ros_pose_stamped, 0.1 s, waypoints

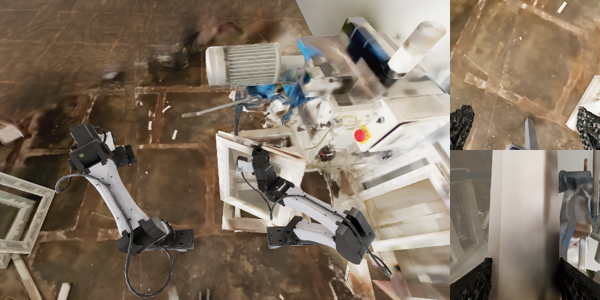R 321 -122 598, 94 1 -35, 35 4 94, 57. L 233 418 703, 40 18 -90, 41 -91 0, 94. Camera -119 48 1375, 51 -3 -86, -3 -100 2
right_pose: {position: {x: 0.3209, y: -0.1225, z: 0.5983}, orientation: {x: 0.568, y: 0.594, z: 0.397, w: 0.408}}
right_gripper: {position: 0.0568}
left_pose: {position: {x: 0.2328, y: 0.4177, z: 0.7026}, orientation: {x: -0.953, y: -0.202, z: -0.221, w: 0.047}}
left_gripper: {position: 0.0940}

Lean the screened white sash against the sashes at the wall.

right_pose: {position: {x: 0.3209, y: -0.1225, z: 0.6633}, orientation: {x: 0.563, y: 0.551, z: 0.455, w: 0.414}}
right_gripper: {position: 0.0156}
left_pose: {position: {x: 0.2335, y: 0.4186, z: 0.7026}, orientation: {x: -0.953, y: -0.203, z: -0.221, w: 0.048}}
